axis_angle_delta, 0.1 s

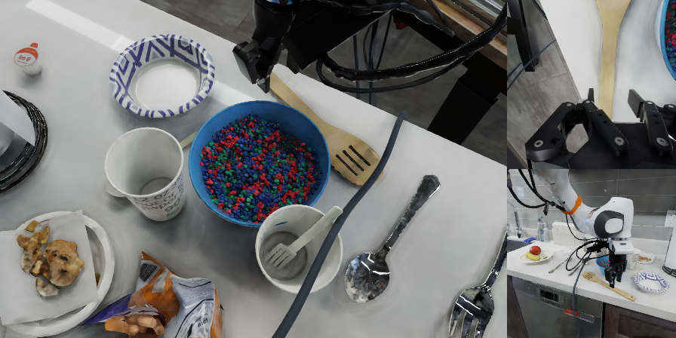R 553 -168 39, 0 -1 -100, 100 -5 0, 53. Camera 853 121 559, -30 -34 -89, -75 66 -1

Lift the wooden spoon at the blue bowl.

position: -0.1 -0.1 -0.9; rotation: 0.14 -0.41 0.90 0.5
